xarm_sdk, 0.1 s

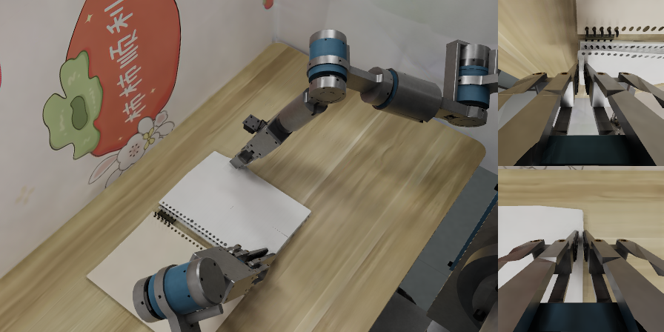R 555 -77 42, 50 2 -86, 3 -100 0, 8. L 372 70 40, 0 -70 -71, 100 1 0, 8. Camera 93 473 953, 38 -48 -79, -79 -62 0
right.set_servo_cartesian([555.2, -77.5, 42.1, -179.7, -30.1, 1.5])
right.set_gripper_position(74)
left.set_servo_cartesian([372.5, 69.9, 40.4, -179.6, 44.5, 90.8])
left.set_gripper_position(74)

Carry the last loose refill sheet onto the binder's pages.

right.set_servo_cartesian([555.2, -77.7, 39.8, -179.7, -30.3, 1.8])
right.set_gripper_position(0)
left.set_servo_cartesian([372.7, 69.4, 38.3, -179.9, 44.3, 90.5])
left.set_gripper_position(0)
